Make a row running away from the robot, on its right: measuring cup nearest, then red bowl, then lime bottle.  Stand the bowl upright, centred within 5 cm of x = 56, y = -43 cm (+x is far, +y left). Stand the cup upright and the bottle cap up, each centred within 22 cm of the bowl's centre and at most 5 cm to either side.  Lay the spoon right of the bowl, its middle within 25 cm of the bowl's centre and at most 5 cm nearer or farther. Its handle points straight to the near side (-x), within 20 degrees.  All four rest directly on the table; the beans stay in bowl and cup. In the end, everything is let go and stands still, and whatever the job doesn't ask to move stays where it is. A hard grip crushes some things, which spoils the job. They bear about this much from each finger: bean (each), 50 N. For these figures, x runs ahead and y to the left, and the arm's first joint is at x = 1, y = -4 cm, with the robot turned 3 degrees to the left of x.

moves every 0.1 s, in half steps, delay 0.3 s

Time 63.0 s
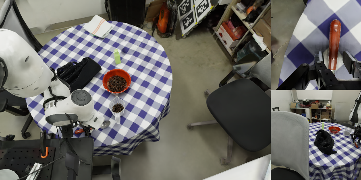C563 R438728305482598491467502594039e419558292

R510508503504496502500
R509508505504494502460
R509508505504494502460
R507506504504496502463
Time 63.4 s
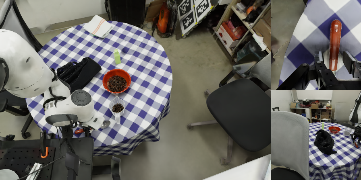C563 R438728305482598491468502595039e420559292

R506506501504498502472
R502502501501500503481
R502502501500500500484
R502490505500498500484
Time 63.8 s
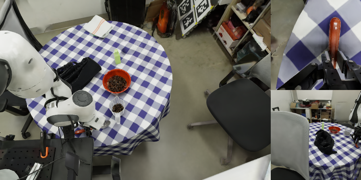C563 R439729305482598492466501594017e421559292

R500480509499498502484
R502458517
R502438522
R500426521
